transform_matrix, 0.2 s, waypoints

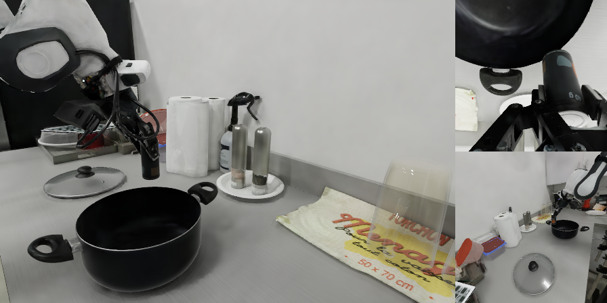R 561 -60 201, 44 5 -90, -7 100 2, 41. Camera 281 -612 397, 67 68 -30, 72 -69 2
matrix: -0.895 -0.067 0.441 0.561 -0.049 0.997 0.051 -0.060 -0.443 0.024 -0.896 0.201; gripper: 0.041

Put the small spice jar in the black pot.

matrix: -0.892 -0.028 0.451 0.524 -0.025 1.000 0.012 -0.094 -0.451 -0.001 -0.892 0.207; gripper: 0.001
